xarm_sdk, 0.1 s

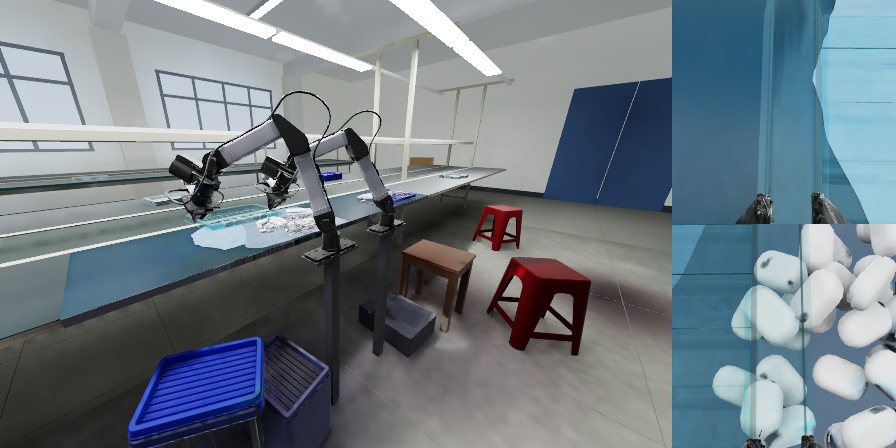R 340 208 119, 61 11 -79, 10 -99 -6, 13. L 353 496 128, 61 13 -78, 12 -99 -7, 14. Camera -543 710 371, 66 -68 -32, -71 -70 0
right.set_servo_cartesian([339.9, 208.4, 119.5, -175.7, -38.0, 3.0])
right.set_gripper_position(119)
left.set_servo_cartesian([353.0, 495.6, 128.2, -174.8, -38.6, 3.5])
left.set_gripper_position(126)

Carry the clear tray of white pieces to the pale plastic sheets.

right.set_servo_cartesian([337.7, 235.4, 117.3, -181.1, -38.6, 5.2])
right.set_gripper_position(0)
left.set_servo_cartesian([351.6, 525.2, 113.1, -180.7, -38.7, 5.6])
left.set_gripper_position(0)
